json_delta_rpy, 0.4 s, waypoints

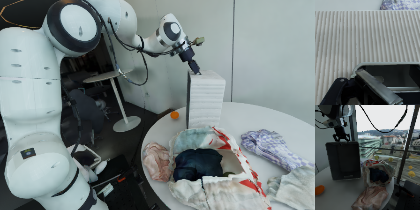R 715 146 379, 32 -25 -91, -61 -80 0, 70. Camera 190 -397 564, 37 84 -39, 86 -47 -20

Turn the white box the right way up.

{"arm": {"position": {"x": 32.4, "y": -8.1, "z": 36.6}, "rotation": {"roll": 11.1, "pitch": 11.6, "yaw": 3.1}, "grip": 0.99}}
